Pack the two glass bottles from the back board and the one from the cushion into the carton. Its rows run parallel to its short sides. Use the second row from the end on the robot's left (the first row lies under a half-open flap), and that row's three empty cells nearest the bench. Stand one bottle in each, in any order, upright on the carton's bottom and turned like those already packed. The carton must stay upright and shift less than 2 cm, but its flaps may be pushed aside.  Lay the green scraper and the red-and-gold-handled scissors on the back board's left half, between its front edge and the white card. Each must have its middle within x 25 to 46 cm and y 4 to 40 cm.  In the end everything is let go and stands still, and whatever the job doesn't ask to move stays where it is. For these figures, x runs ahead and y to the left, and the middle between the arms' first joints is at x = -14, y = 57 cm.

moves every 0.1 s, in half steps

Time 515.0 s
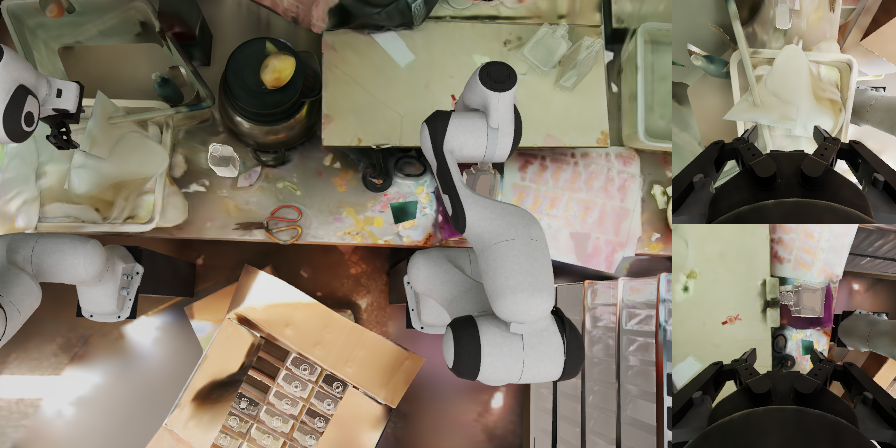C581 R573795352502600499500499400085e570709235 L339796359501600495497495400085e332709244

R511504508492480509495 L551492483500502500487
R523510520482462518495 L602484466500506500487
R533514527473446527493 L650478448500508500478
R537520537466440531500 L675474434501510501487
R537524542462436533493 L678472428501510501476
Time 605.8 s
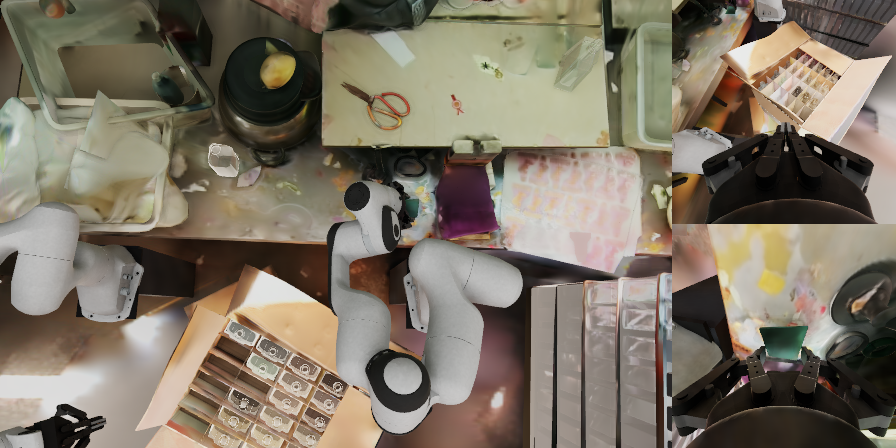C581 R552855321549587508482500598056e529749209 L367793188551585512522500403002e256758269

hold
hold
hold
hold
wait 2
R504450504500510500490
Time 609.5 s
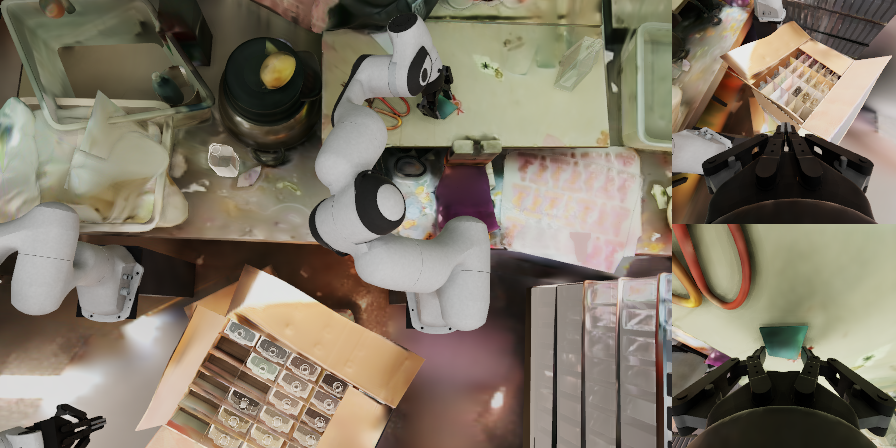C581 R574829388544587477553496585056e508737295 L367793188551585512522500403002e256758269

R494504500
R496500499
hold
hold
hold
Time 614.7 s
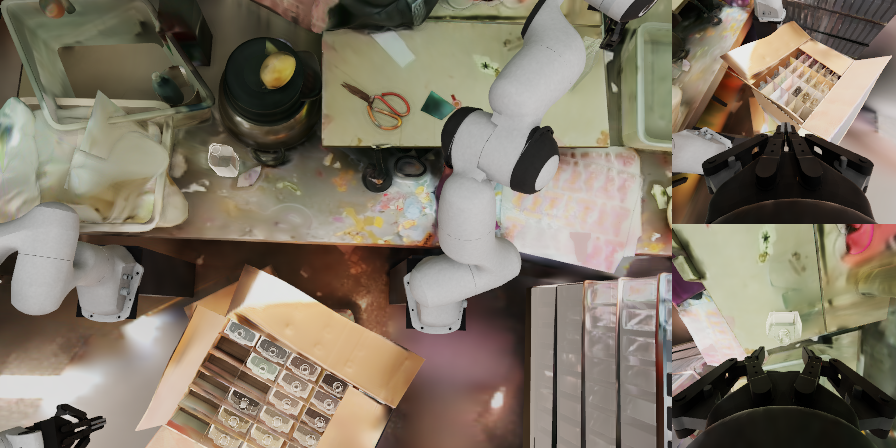C581 R662777412518598497532497595059e573720322 L367793188551585512522500403002e256758269

R497504503
R501506501
R503504500
hold
hold
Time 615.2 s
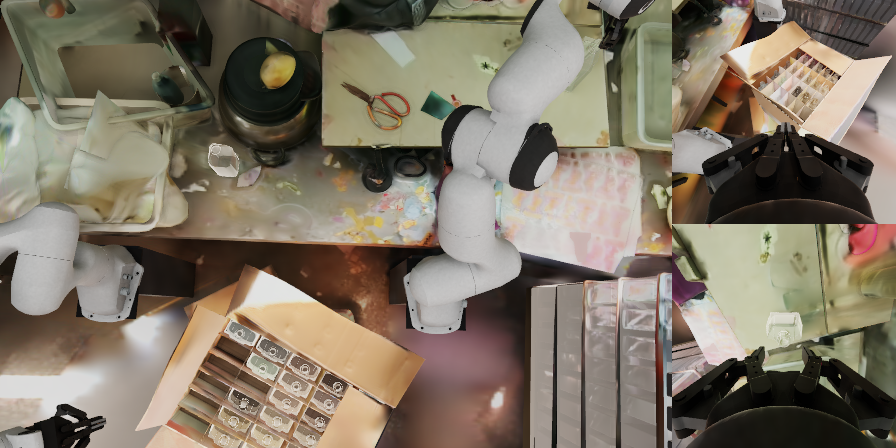C581 R662778412517598496532499595059e573721324 L367793188551585512522500403002e256758269

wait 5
R506522497
R511544497503500500500
R511562497503500500492
R514574500503498497492
R513572504503498497489
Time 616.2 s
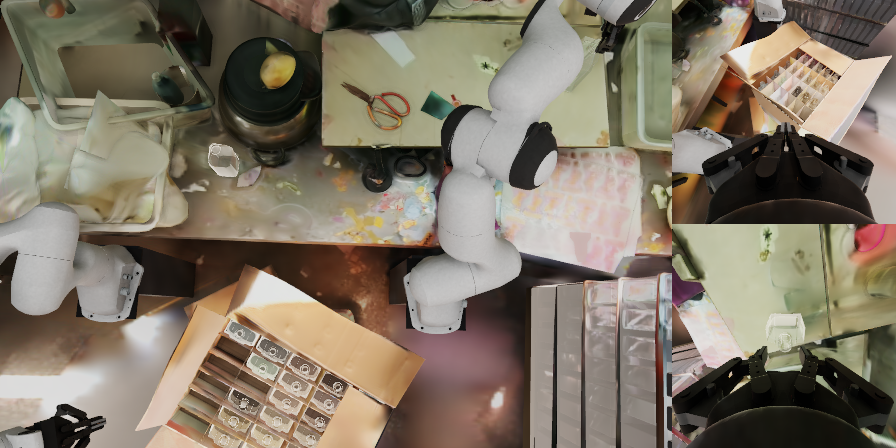C581 R663784411516599495532499595051e573722324 L367793188551585512522500403002e256758269

R510566504504498496495
R509556506
R509548506504500496500
R507532504
R507520504
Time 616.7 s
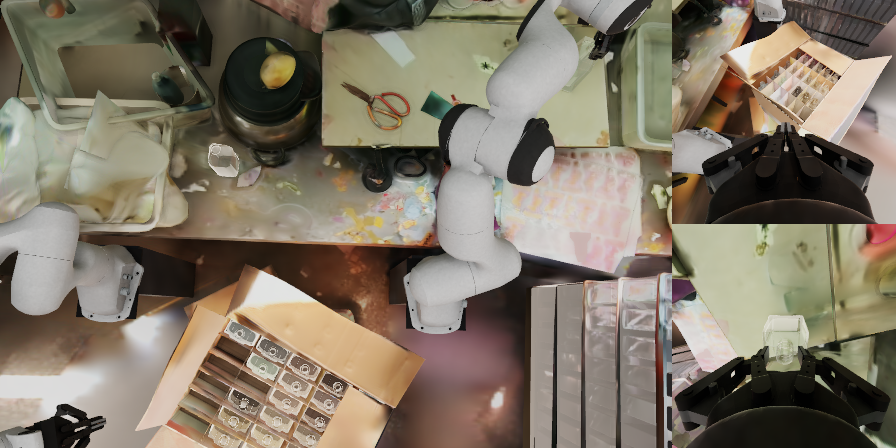C581 R663792411516599495532500595046e572723326 L367793188551585512522500403002e256758269

R507512504504498496460
R506508506504498496460
R503508503503498497460
R499506501501498499466
R497504500501500499473
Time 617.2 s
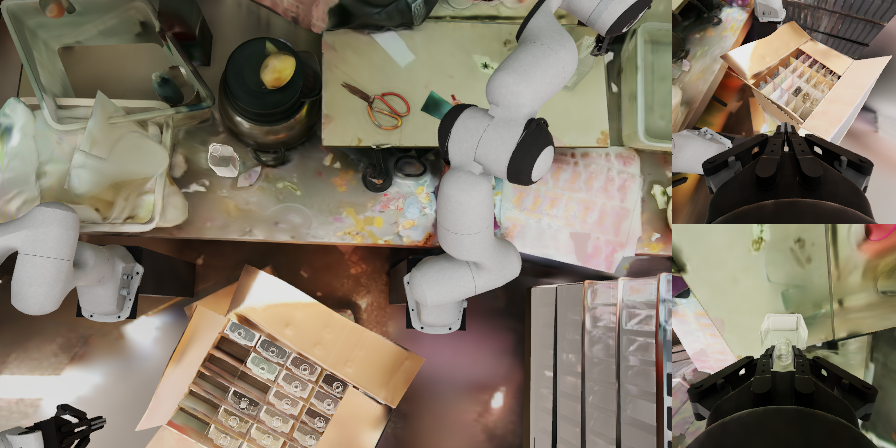C581 R665793412518598497531497595026e572723326 L367793188551585512522500403002e256758269

R496504499500500500474
R496504499500500500474
R496504496
R496504496
R497504497
R497504497
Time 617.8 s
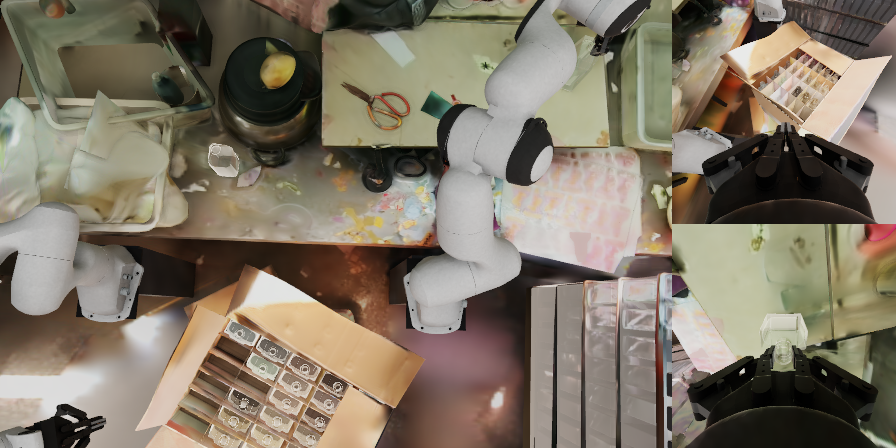C581 R664793412518598497531497595026e571723326 L367793188551585512522500403002e256758269

R497504497
R497504497
R497504497
R497504497
R497504497
R497504497
R497490497
R497476497
R497448497
R497420497
R497392497
R501368499
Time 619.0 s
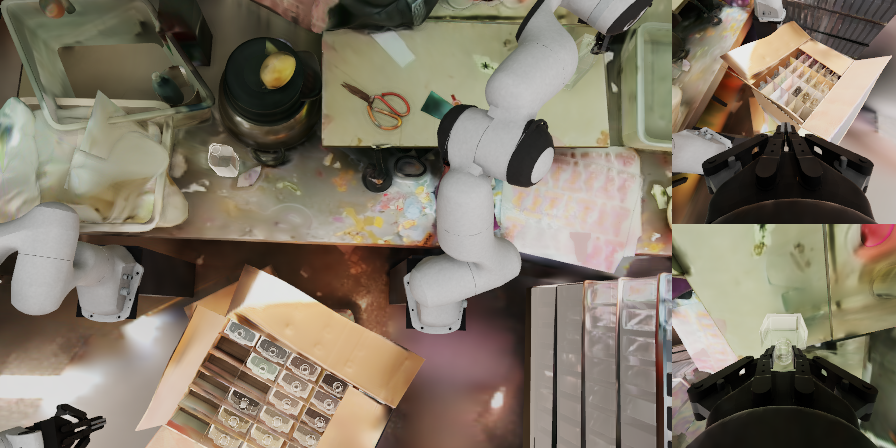C581 R663789412517599498531497595026e572722325 L367793188551585512522500403002e256758269

R504382499
R507408496
R510436493
R513454493496502496490
R513460493496502496490
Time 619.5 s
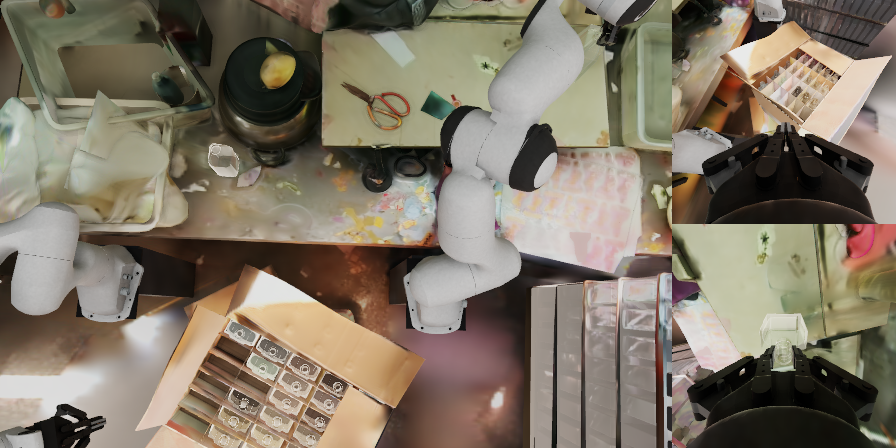C581 R662781413516599499530496595026e573721323 L367793188551585512522500403002e256758269

R513458493496502496490
R511460497
R507466501
R503476506
R499488507
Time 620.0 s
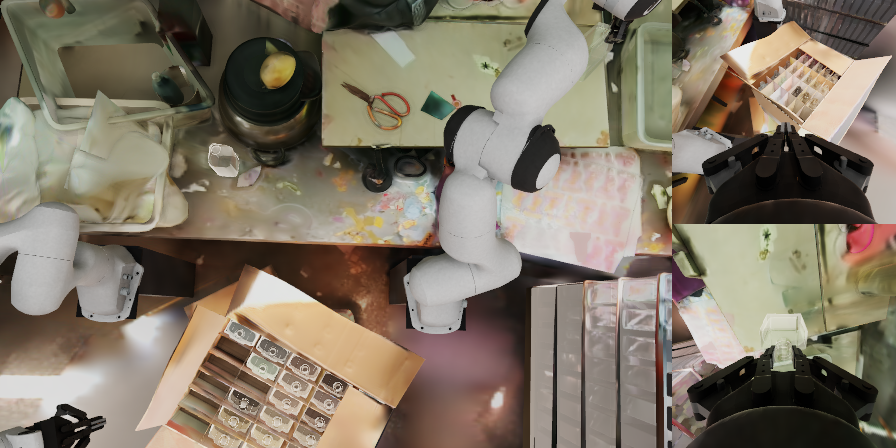C581 R664776412518598497531497595026e574721323 L367793188551585512522500403002e256758269

R496498504
R497504503
R499508501
R499508501
R500508500
R500506500
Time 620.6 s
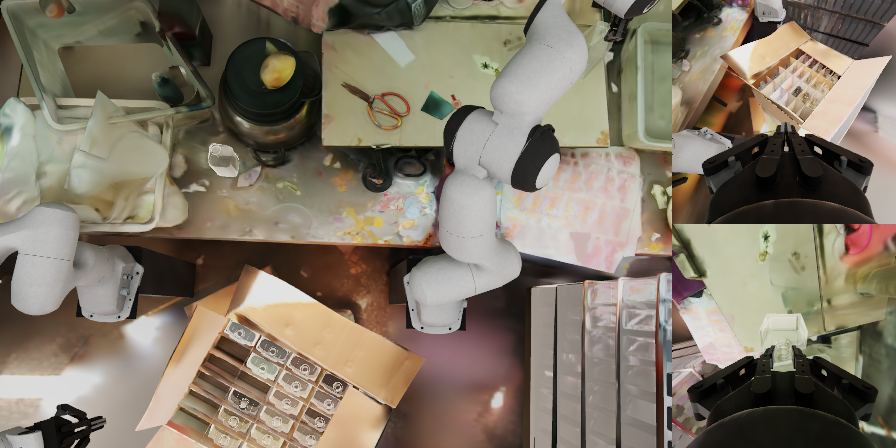C581 R664776412518598497531497595026e573721323 L367793188551585512522500403002e256758269

R501504499
hold
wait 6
R452498480501494501490
R402498459504486504490
R354498443506480506490
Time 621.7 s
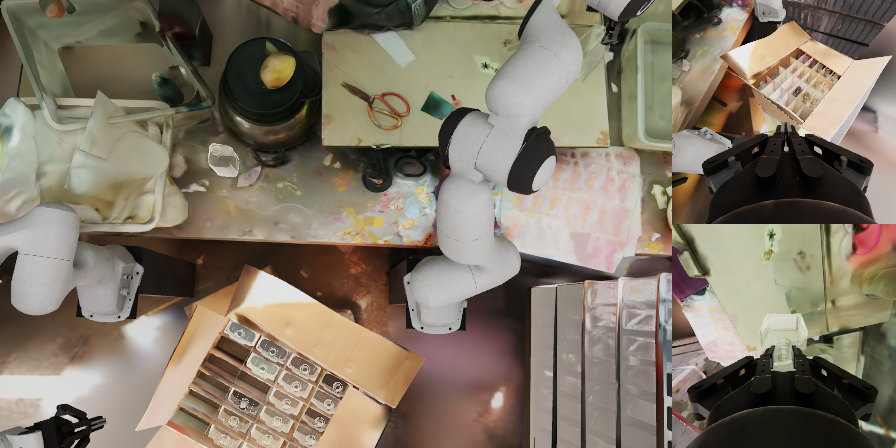C581 R660775409521598495529498596026e571718319 L367793188551585512522500403002e256758269

R317500432510476513490
R303508426510474518490e649396228
R300520423513472524490e733434219
R296530425514470528490e765470236
R287518425521468532490e760502257
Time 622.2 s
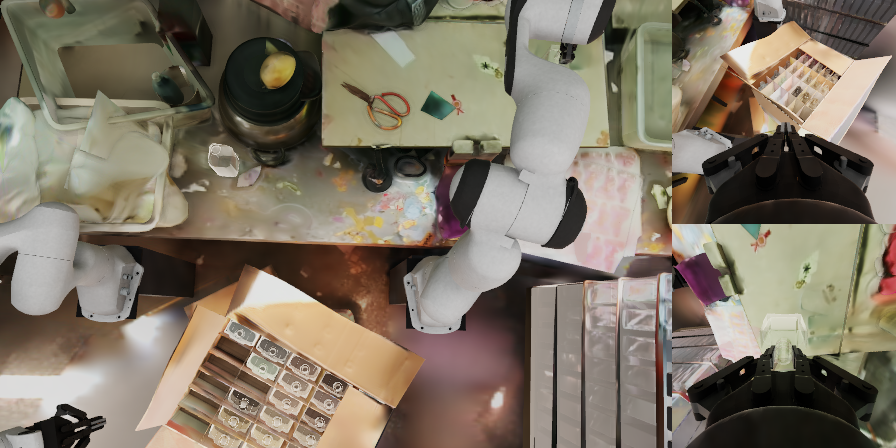C581 R632779398527596491518504598026e576704291 L367793188551585512522500403002e256758269

R279490422528466537490e738526274
R289460415533468541490
R313442408530472541490
R337446400524476535490
R345466398516478524490e618560386
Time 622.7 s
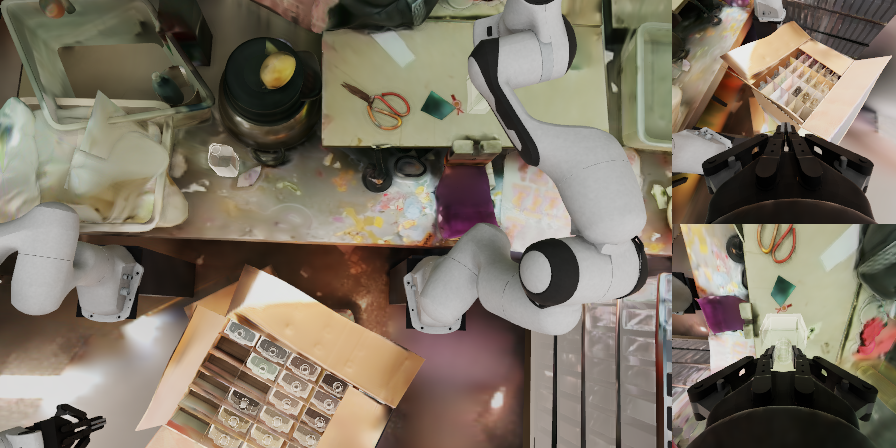C581 R594776387511599506499494600026e602707265 L367793188551585512522500403002e256758269

R343488400510478516490e592554419
R337500406506478511490
R333502410503478508490
R336500413504478507490
R336496416503478508490e545528503
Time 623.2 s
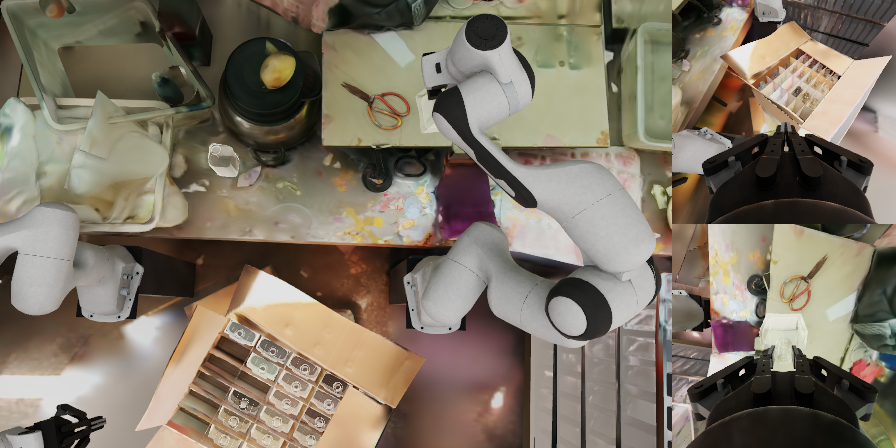C581 R563776372506599512484489598026e612713257 L367793188551585512522500403002e256758269

R336496416501478510490e545526517
R334494417501478513490
R338494413500478511490
R341494410500478511490e527512547
R344496407503478511490e526512554
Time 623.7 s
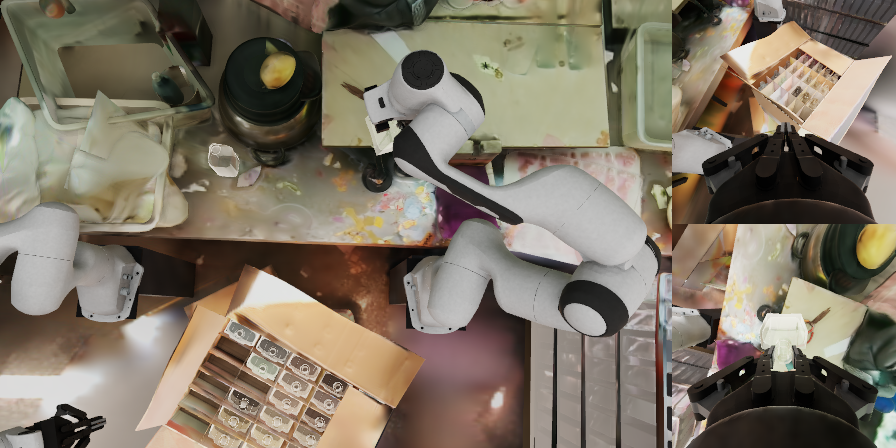C581 R533775358501599515470486594026e616715263 L367793188551585512522500403002e256758269

R344498402501478513490
R351500392503478514490
R358502385501478513490e513508564
R368504375501478513490e512510571
R373504369499476513490
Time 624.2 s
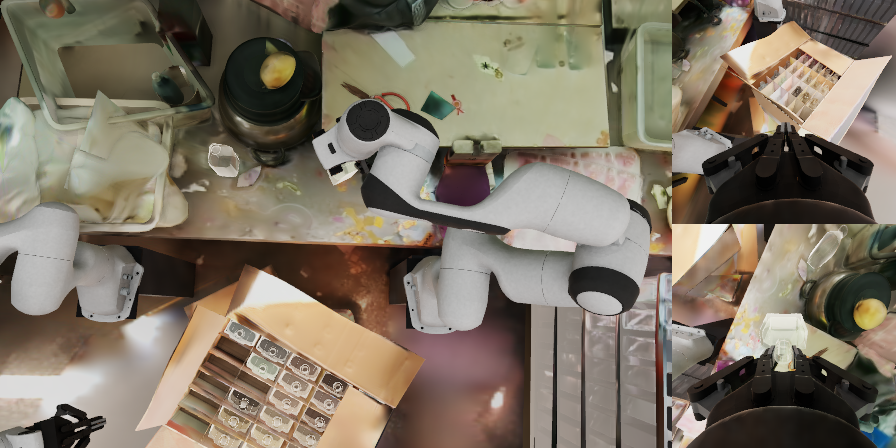C581 R505777338493598517456482588026e617715274 L367793188551585512522500403002e256758269

R385504361499476513490
R395504359499476513490e496508575
R404506349497478511490e490510581
R410508343496478513490
R421510341497478511490
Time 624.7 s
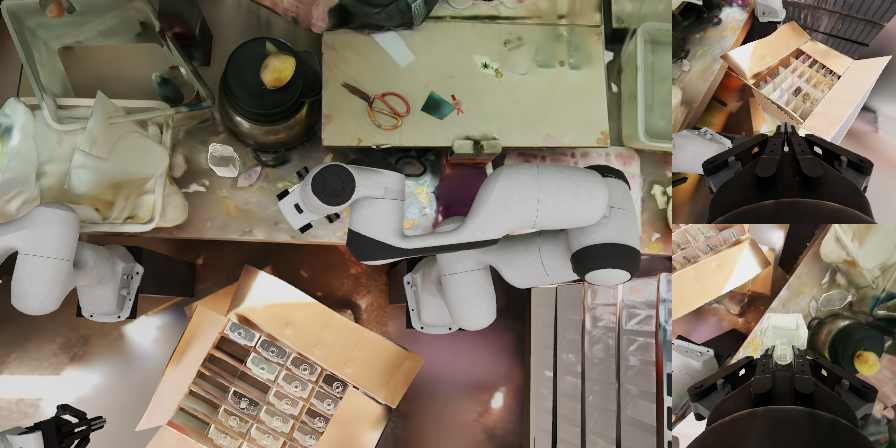C581 R485778310485598515443479580026e613715288 L367793188551585512522500403002e256758269

R430512341499478513490e466504577
R441514338499478510490e458502577
R444514332499478510490
R447514332496478510490
R448516336497480508490e417484550
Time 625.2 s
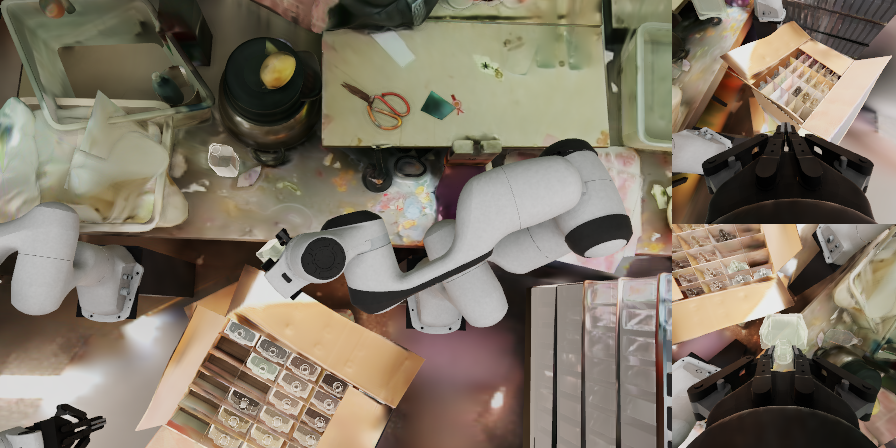C581 R475781278477597512433476570026e605714299 L367793188551585512522500403002e256758269

R447516338499480507490e401476540
R443516333499480507490
R440520333499480507490
R436522338500480508490e373458478
R436538343501482507490e368458460
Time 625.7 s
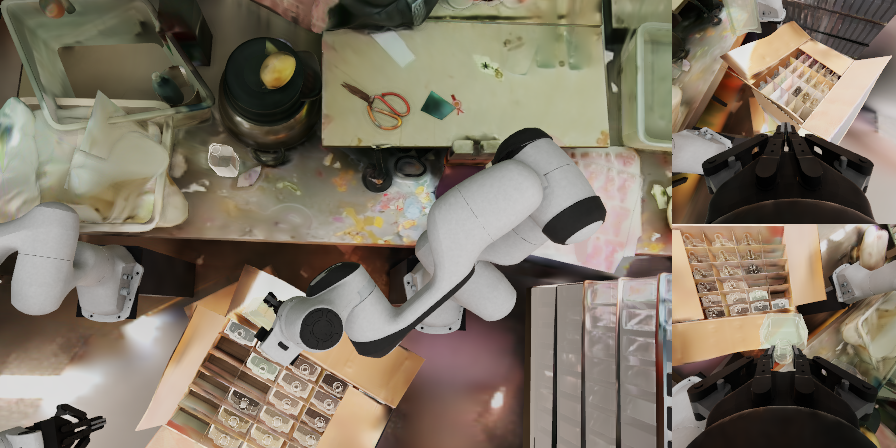C581 R468786246471595507424473559026e588709301 L367793188551585512522500403002e256758269

R437552345500484506490
R440570350501486504490
R441584357501488504490
R443598365503490506490e386468365
R446610367501492504490e390476349
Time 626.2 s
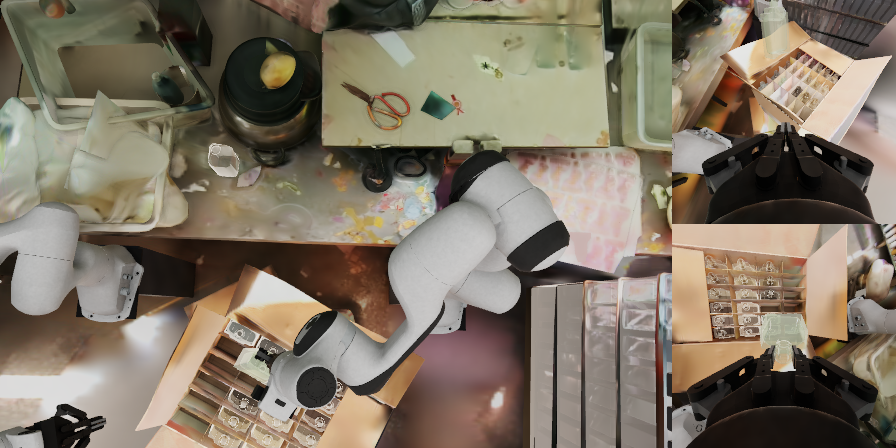C581 R463801217468595501418471550026e569703288 L367793188551585512522500403002e256758269

R449610384501492504490
R447608403503494506490
R452602435
R452596461
R459564482
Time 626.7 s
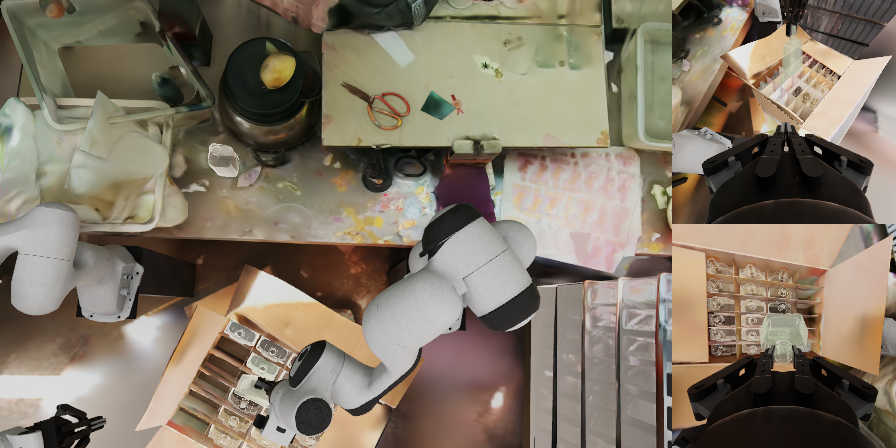C581 R459821202466594501416469545026e557702266 L367793188551585512522500403002e256758269

R465534493
R469508497
R473494496
R477490497
R483494497
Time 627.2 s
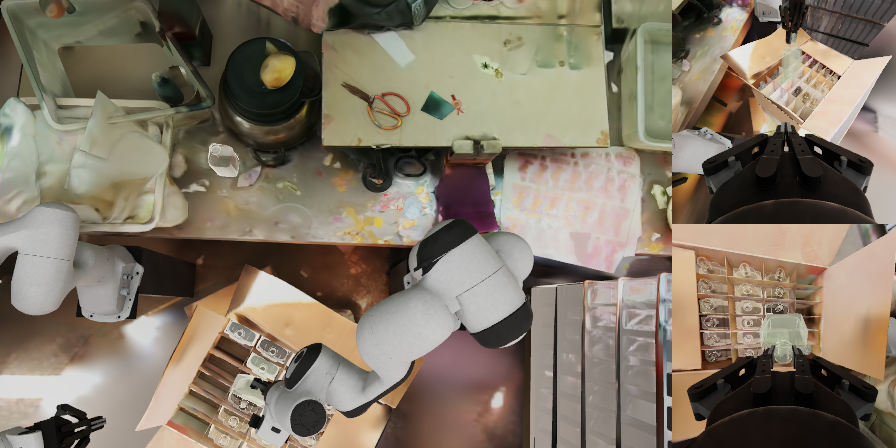C581 R456823202465594501417469547026e554703261 L367793188551585512522500403002e256758269

R490500499
R496506499
R500508500
R500506500
hold
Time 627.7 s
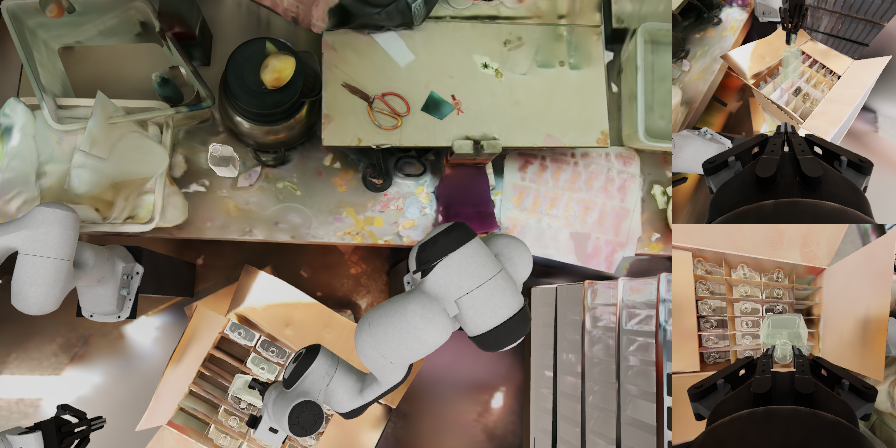C581 R455824201465594501417469547026e554703259 L367793188551585512522500403002e256758269

hold
hold
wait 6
R501502501
R500506500500500497490
R499510501
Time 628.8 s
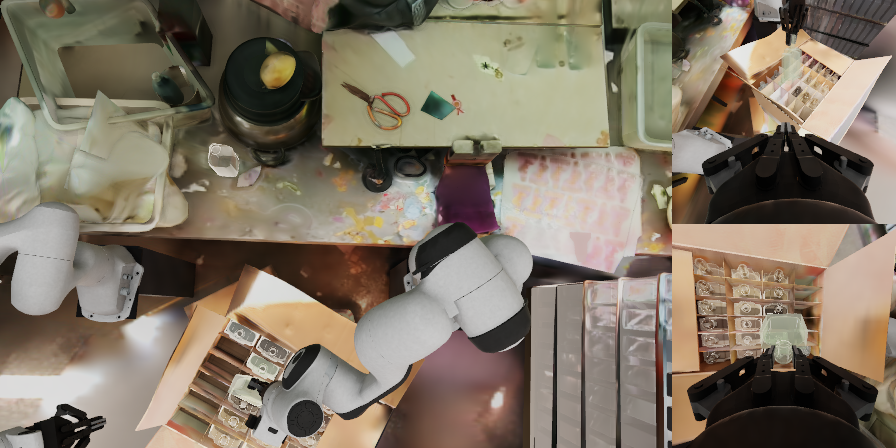C581 R455824201466594501417469547026e554704259 L367793188551585512522500403002e256758269

R497514500
R496520501
R494526500
R494530503
R494530503
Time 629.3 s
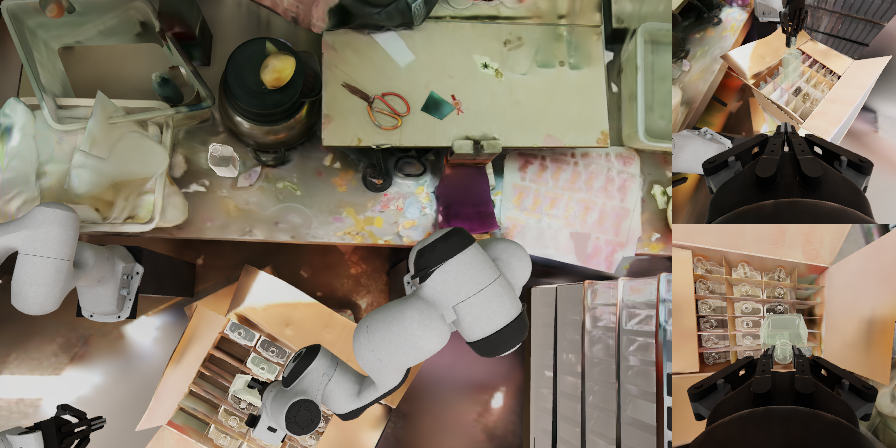C581 R455826201466594501417470547026e553704257 L367793188551585512522500403002e256758269

R496528504
R497526503
R497526503
R497524503
R499518504
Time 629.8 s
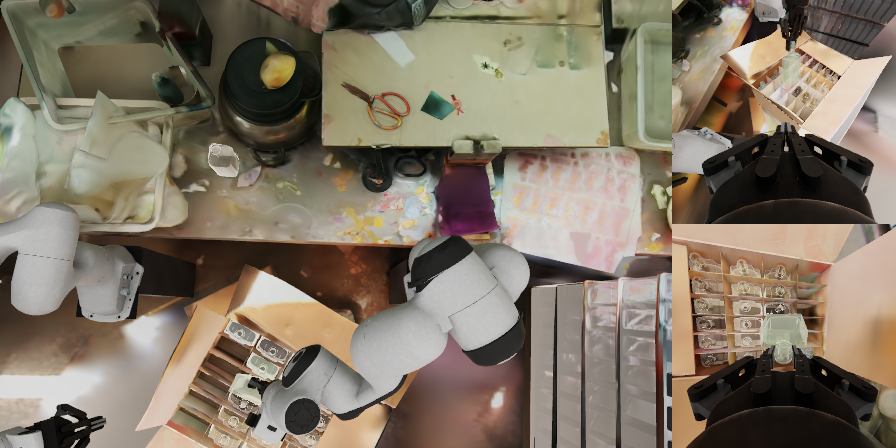C581 R454829201466594501417470546026e552705254 L367793188551585512522500403002e256758269

R499514504
R500510506
R499508504
R500508503
R501508504
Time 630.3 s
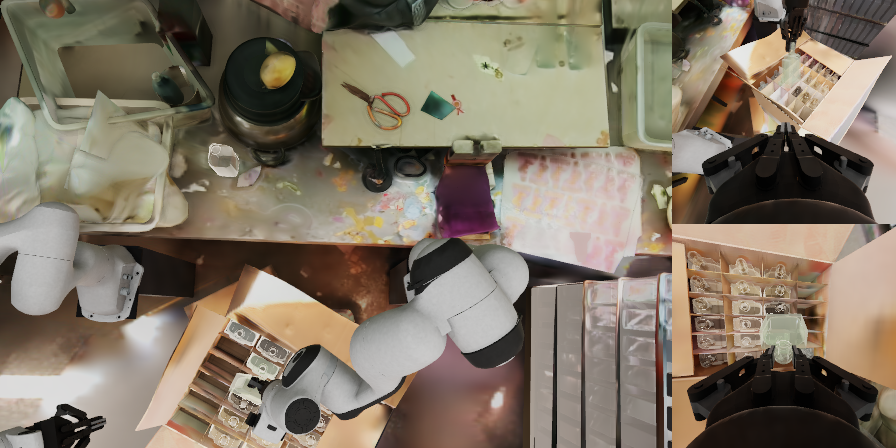C581 R454830201466594501417469546026e552705253 L367793188551585512522500403002e256758269

R501506504
R503504503
hold
hold
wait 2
R508500500
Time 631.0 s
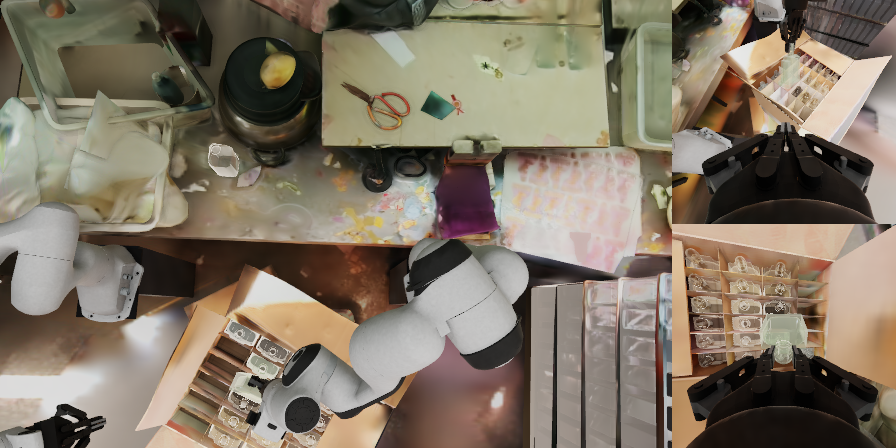C581 R454831202466594502417469546026e551705252 L367793188551585512522500403002e256758269

R513500501
R511500503
R511498508503500497490
R511494511506500497490
R510492510506500497490
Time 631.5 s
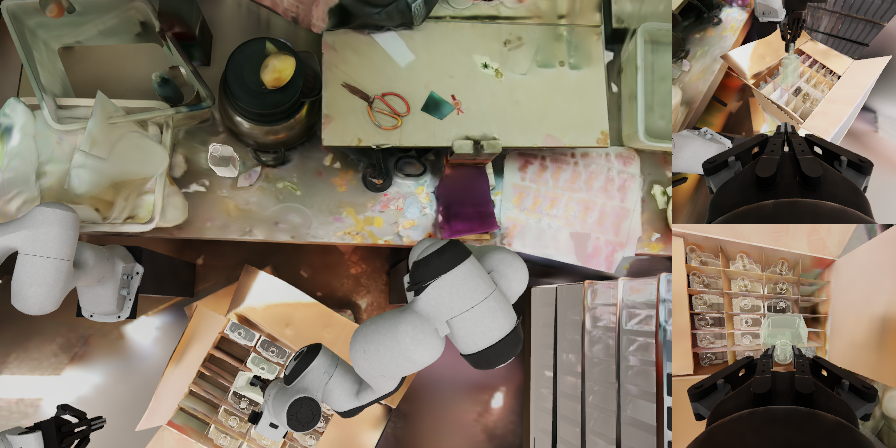C581 R455832202467594502417470546026e551705253 L367793188551585512522500403002e256758269

R510492510506500497490
R510492510506500497490
R510492510
R510492510
R509492508
R506494508
R504496507
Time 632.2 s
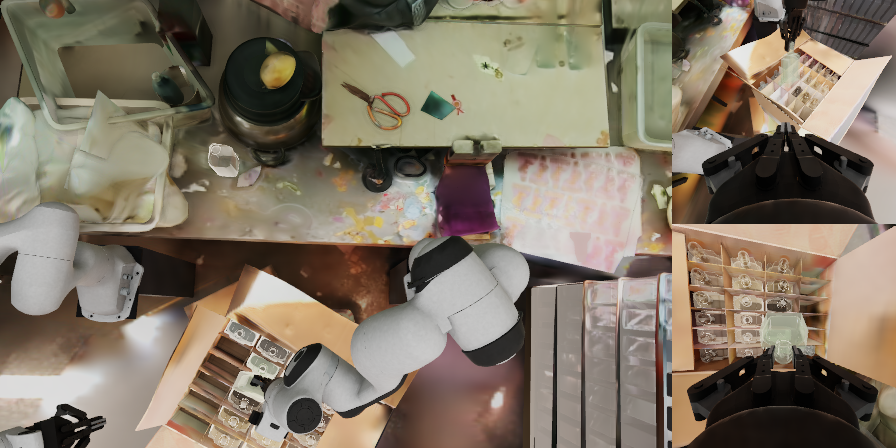C581 R456831203468595503416470545026e552705254 L367793188551585512522500403002e256758269

R503500506
hold
hold
hold
hold
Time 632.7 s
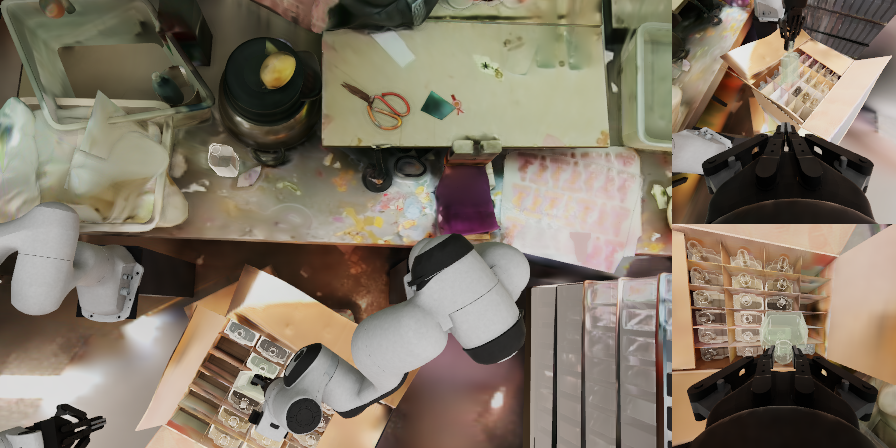C581 R456831203468595504416470545026e552705254 L367793188551585512522500403002e256758269

hold
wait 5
R497502494506502497490
R494502489510504496490
R491502483513504493490
R487500476514504491490
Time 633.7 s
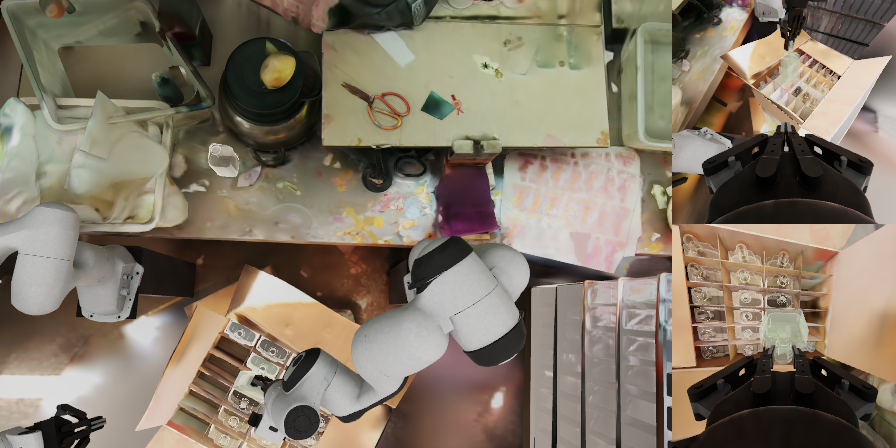C581 R456830203470595508416470545026e552705253 L367793188551585512522500403002e256758269

R483502472514506491490
R481502470516504490490
R481502470516504490490
R481502470516502490490
R480504469516502490490
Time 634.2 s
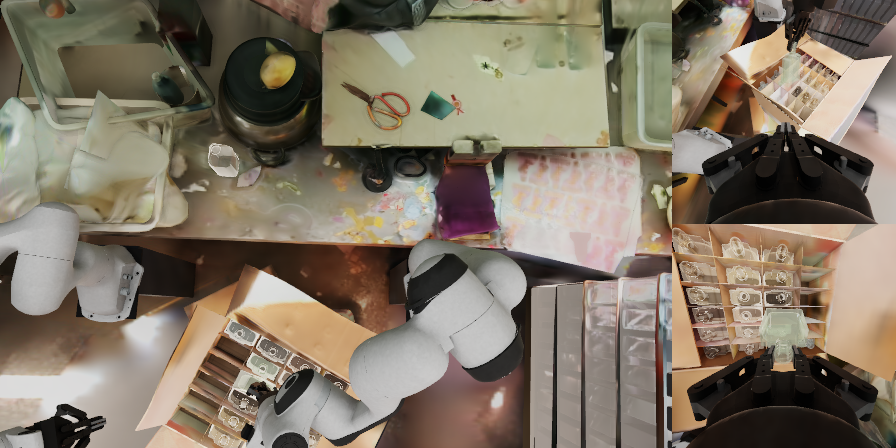C581 R455830200475595518417469546026e551707246 L367793188551585512522500403002e256758269

R480506472514500491490
R481508473511500491490
R481510473510500493490
R480510472510500493490
R481508473508500491490
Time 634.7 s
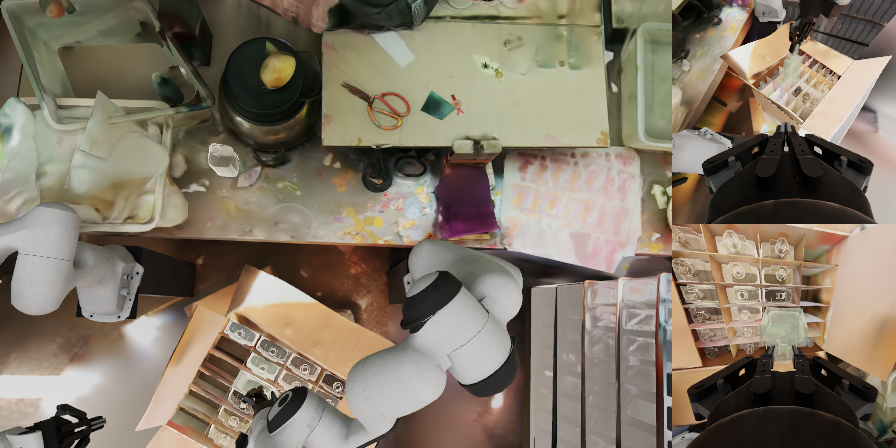C581 R453830197479594526417468546026e549710240 L367793188551585512522500403002e256758269

R484508476506498494490
R486506480503498494490e494518466
R489506483e496514473
R490502484
R490500484
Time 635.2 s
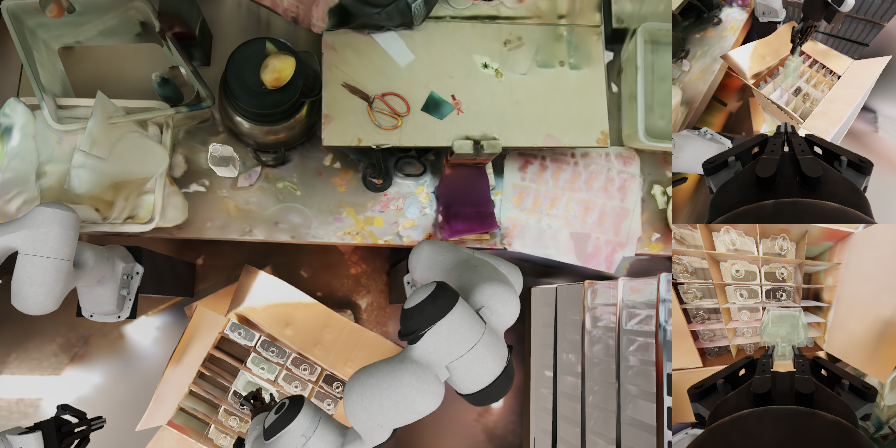C581 R453831196481594529416469545026e549712236 L367793188551585512522500403002e256758269

R491498486
R491498489
R493498490
R496498490
R497498492
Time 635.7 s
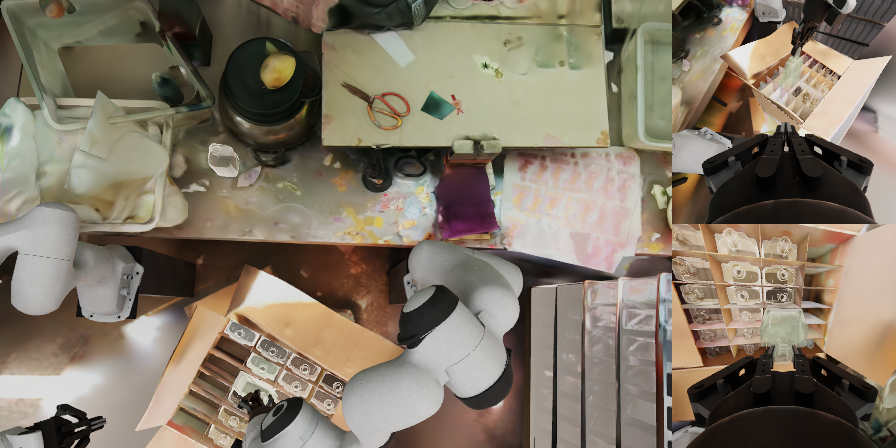C581 R452831195482594529416470544026e548713235 L367793188551585512522500403002e256758269

R497498494
R499500496
R499500496
hold
R501500496499500499490
R503500494500502494490
R506500494501502490490
R508502494504502487490
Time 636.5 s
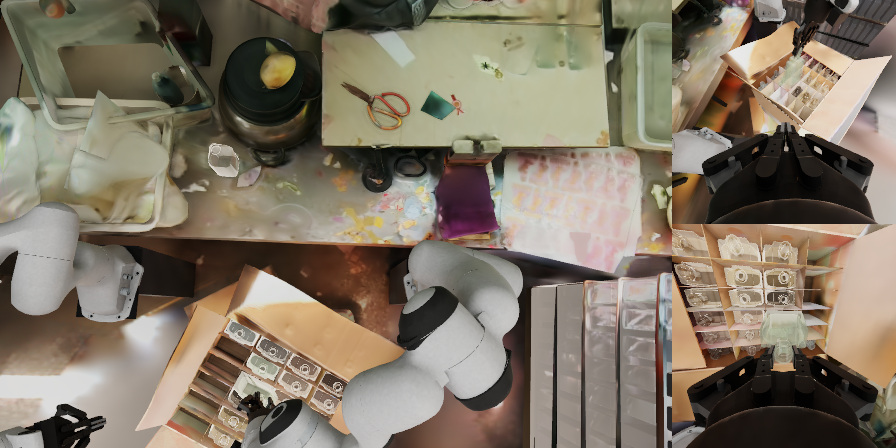C581 R452831194483595528416472546026e548713234 L367793188551585512522500403002e256758269

R507502499506502489490
R508502500504502490490
R511504503503500492490
R513504504501500493490
R511508506501500493490
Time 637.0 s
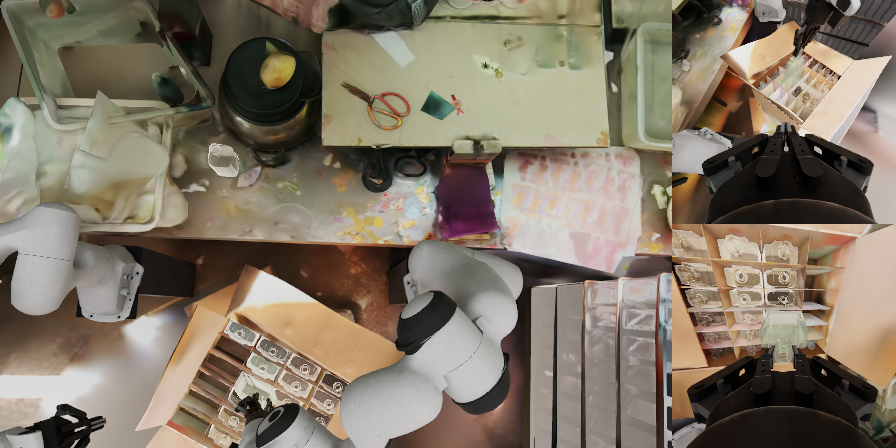C581 R451831193485594529415472546026e547714232 L367793188551585512522500403002e256758269

R510512504503500492490
R509514506503500492490
R507518504504500490490
R507520504504502490490
R504520504504502490490
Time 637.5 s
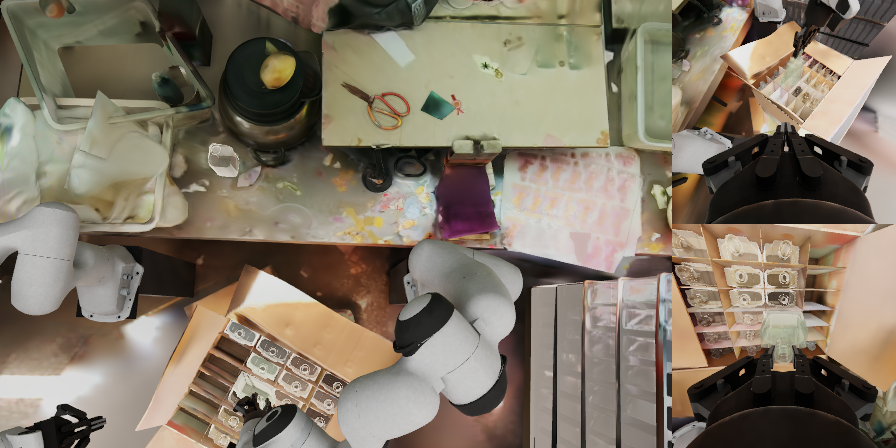C581 R450832193487595529415474546026e546715231 L367793188551585512522500403002e256758269

R504520504506502489490e493518476
R504518504506502489490e494518475
R503518506507502490490
R504518507507502490490
R507514507507500493490
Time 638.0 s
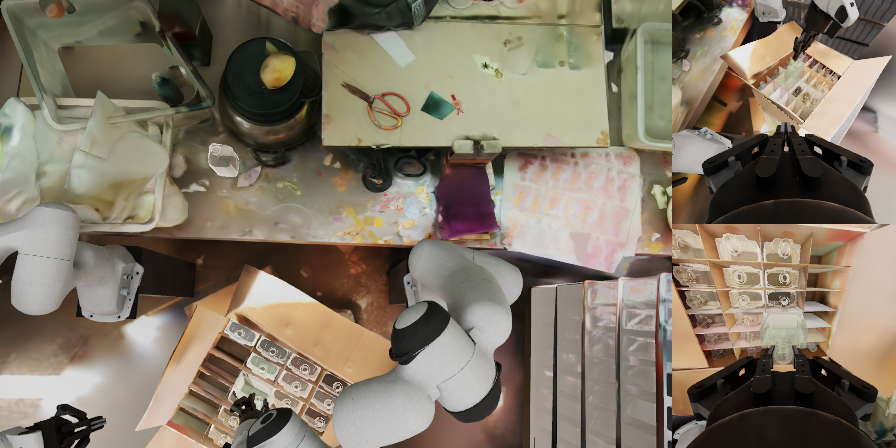C581 R448833192490595530415476546026e545717228 L367793188551585512522500403002e256758269

R510510507507500493490
R511508508506500494490
R513506510506502494490
R513506510504500496490
R511504511504500496490
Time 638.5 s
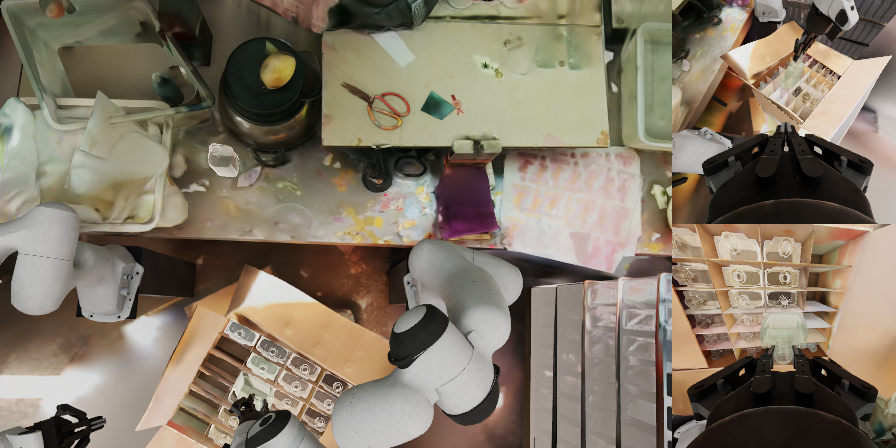C581 R448834192491595531414476546026e545718227 L367793188551585512522500403002e256758269

R513504510
R513504510
R511504508
R511504508
R510504507
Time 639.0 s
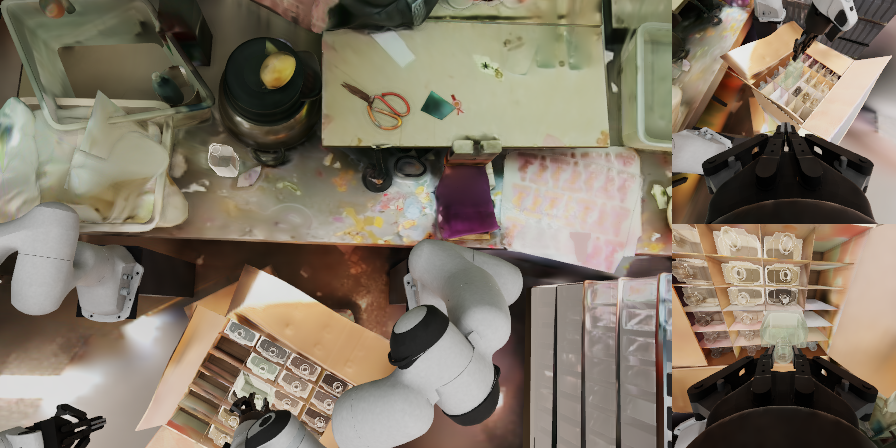C581 R449834193491594532414477545026e545718227 L367793188551585512522500403002e256758269

R510504504
R508504503
R508504503
R508504503
R507504501
R507504501
R507504501
R507504501
R507504501
R507504501
R507504501
R507504501
R500506503499502496490
R493510504497502494490
R486512506494500492490
R479514507493500490490
